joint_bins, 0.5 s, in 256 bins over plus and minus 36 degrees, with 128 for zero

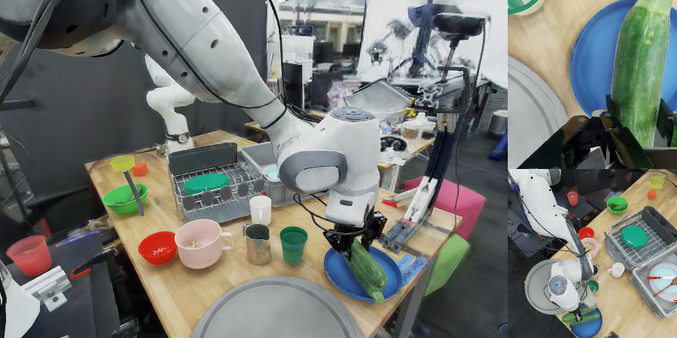R joints -21 45 -3 -95 15 152 76, 669 -285 103, 23 0 -97, 91 -37 21, 39. Camera 241 -523 534, 50 75 -43, 82 -58 -5

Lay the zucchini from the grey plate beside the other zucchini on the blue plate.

134 156 122 173 131 119 161 1
